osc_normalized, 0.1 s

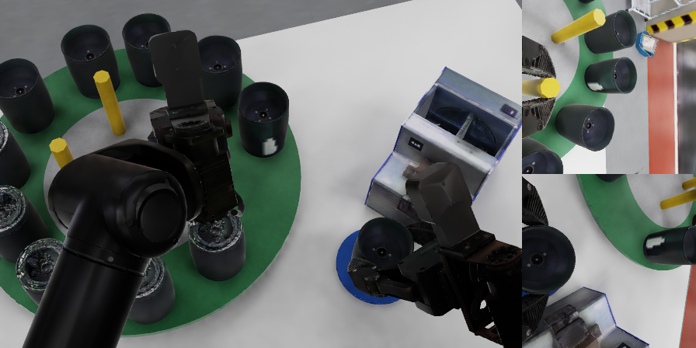R 429 -191 68, 60 24 -77, 37 -93 0, 69. L 641 28 123, 76 6 -65, 8 -100 0, 21. Camera 122 13 838, 49 -9 -87, -17 -98 0

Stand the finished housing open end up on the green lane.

[0.004, 0.002, 0.014, 0.002, -0.005, 0.002, 0.02, -0.002, 0.006, 0.021, -0.006, -0.012, -0.007, 0.11]
